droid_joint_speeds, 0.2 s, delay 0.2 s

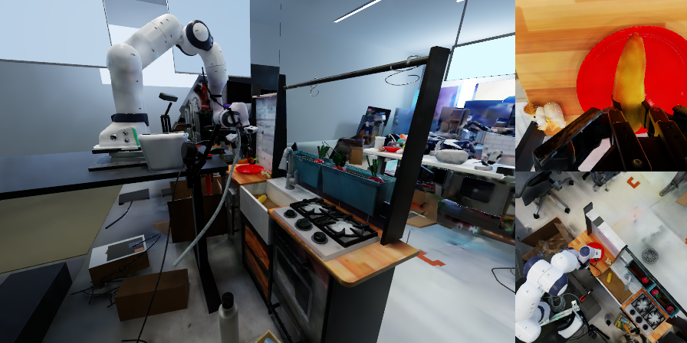R joints 15 51 -4 -118 2 179 11, 568 103 187, 17 0 -98, 1 100 1, 24. Camera 147 -1038 488, 37 88 -29, 92 -39 0

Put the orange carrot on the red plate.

[0.31, 0.18, -0.08, 0.25, 0.00, -0.02, 0.16, 1.00]
